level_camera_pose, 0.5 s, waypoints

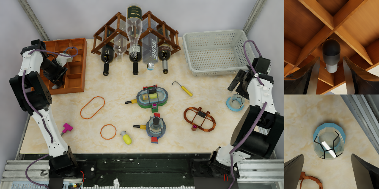R 424 856 463, 28 88 39, 81 0 -59, 81. L -483 914 596, 16 97 18, 76 -1 -65, 40. Camera 957, -3 87 48, 100 4 0
R606714366528588539581500441081 L379728399516597518576499435040

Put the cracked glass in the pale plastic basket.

R607723367530587539579500439080 L379718399516597518576499435040
